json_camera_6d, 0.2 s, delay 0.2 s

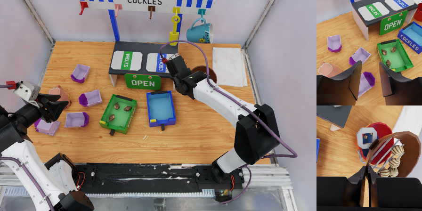R 140 -92 851, 17 -27 95, 80 -52 -30, 4. L -342 -21 674, 50 -64 58, 86 47 -22, 35. Camera 855, 2 -46 -89
{"right": {"position": [0.140, -0.092, 0.851], "rotation": [-0.569, -0.812, -0.131, 0.803, -0.515, -0.298], "gripper": 0.004}, "left": {"position": [-0.342, -0.021, 0.674], "rotation": [0.131, -0.603, -0.787, 0.855, 0.471, -0.218], "gripper": 0.035}}

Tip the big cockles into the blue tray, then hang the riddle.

{"right": {"position": [0.032, -0.060, 0.797], "rotation": [-0.252, -0.967, -0.025, 0.966, -0.250, -0.066], "gripper": 0.000}, "left": {"position": [-0.342, -0.021, 0.674], "rotation": [0.131, -0.602, -0.787, 0.854, 0.472, -0.219], "gripper": 0.036}}
